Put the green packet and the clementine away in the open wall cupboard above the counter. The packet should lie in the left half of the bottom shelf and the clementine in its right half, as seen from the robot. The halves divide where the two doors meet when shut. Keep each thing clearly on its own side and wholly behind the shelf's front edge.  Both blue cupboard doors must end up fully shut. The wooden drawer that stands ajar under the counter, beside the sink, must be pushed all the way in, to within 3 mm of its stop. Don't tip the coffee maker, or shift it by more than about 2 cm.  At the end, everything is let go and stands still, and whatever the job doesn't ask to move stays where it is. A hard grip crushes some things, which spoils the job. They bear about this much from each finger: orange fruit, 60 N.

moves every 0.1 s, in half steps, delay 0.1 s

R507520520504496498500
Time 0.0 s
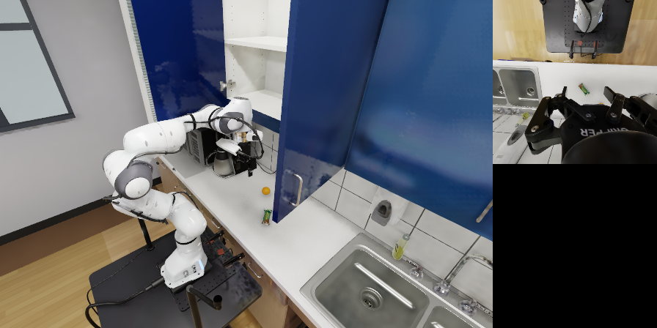C533 R495661472503600491437509577087e402607402

R516542541506492494500
R521562559508490492500
R515556553508490494500
R513558557508490494500
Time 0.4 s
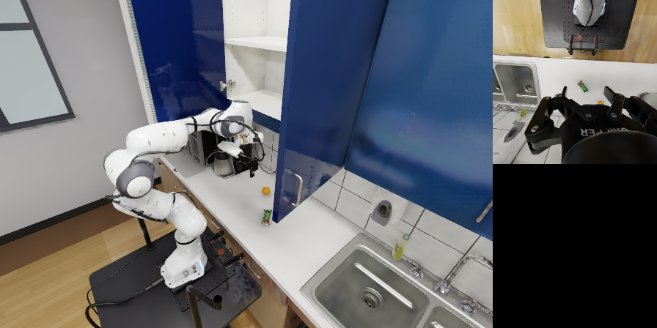C533 R498667477506600493434509575087e403607403

R515558563510490493500
R518562571512488493500
R511552559512492495500
R511554561512492495500
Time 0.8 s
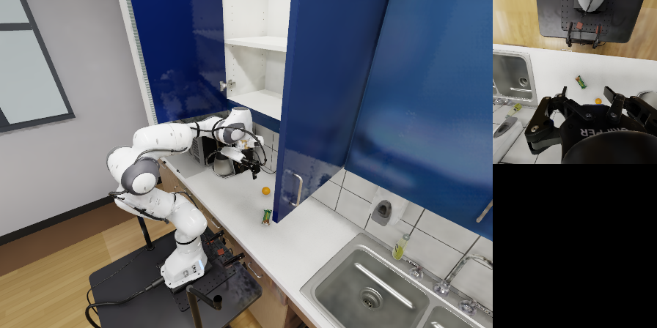C533 R501676485511599497431509572087e406605405

R515556563512492495500
R516562571514490495500
R511552559512492497500
R511554561512494497500
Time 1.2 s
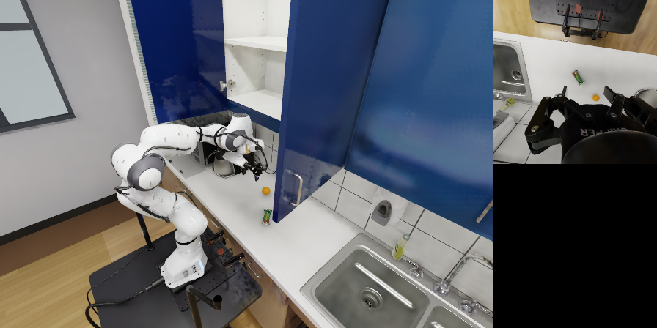C533 R504684494514599503429508570087e409603407

R515556565512494495500
R516562571514492495500
R511552559512494497500
R511556561512494497500
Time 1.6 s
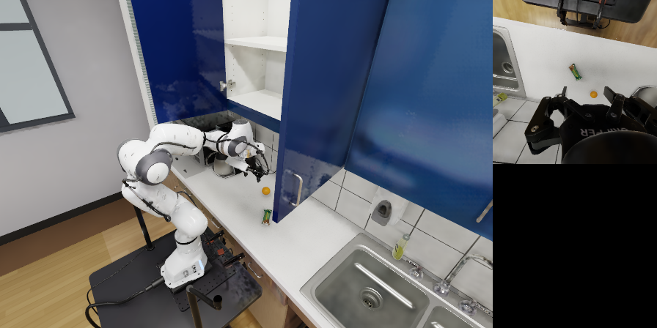C533 R506691501517598508427508568087e413601411

R515556565512494497500
R516564571514494495500
R513552559510496497500
R513556561510496497500
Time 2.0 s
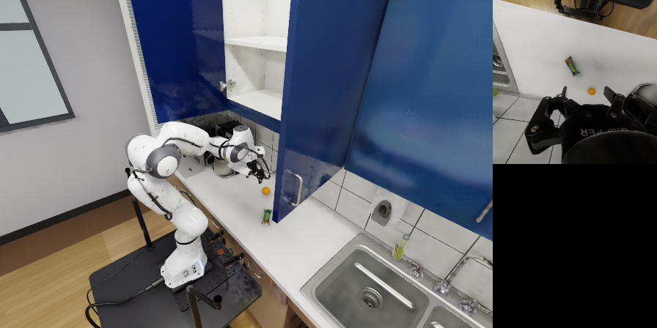C533 R510701510521597514425506566087e420599418

R517556565512496497500
R518562573514496497500
R513552559512498499500
R515556561512496497500
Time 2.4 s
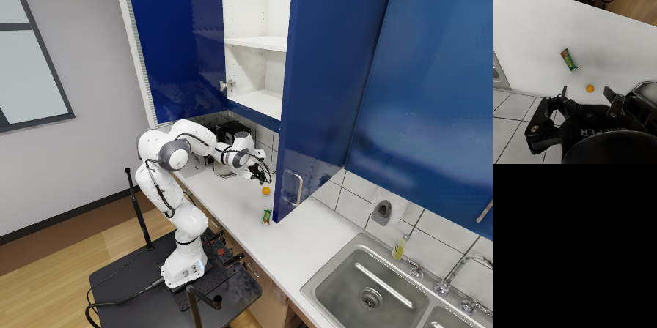C533 R512709518523595519424505564087e427598425

R517558565512496497500
R520562573514496495500
R515552561510498497500
R519554565510498497500
